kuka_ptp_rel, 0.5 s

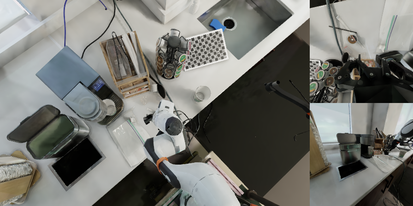R joints 23 -8 -41 -147 4 163 -9, 513 -150 131, 37 -2 -93, 21 98 7, 61. Camera 395 -52 1188, 14 -13 -98, -66 -75 1

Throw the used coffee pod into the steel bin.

PTP_REL {A1 -3.61, A2 -0.36, A3 -0.08, A4 -1.21, A5 -3.93, A6 -2.23, A7 0.84}
GRIP(71.8)
